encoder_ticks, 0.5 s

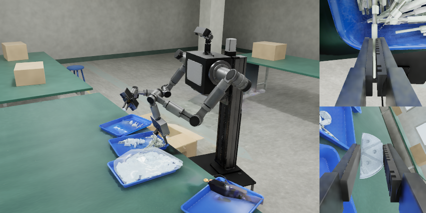R joints 122 -74 -91 -65 89 68 -135, 532 -173 165, 49 85 -19, 54 -12 83, 19. L joints -124 -99 131 -82 -34 124 -57, 360 184 44, -31 -3 -95, 6 -100 1, 3. Camera 942 1677 864, -32 -88 -34, -94 34 0
3432,1204,1014,1305,3065,2826,508,19,633,919,3533,1120,1664,3456,1399,3

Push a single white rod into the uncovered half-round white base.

3432,1204,1014,1305,3065,2826,508,0,581,903,3505,1172,1633,3484,1405,0
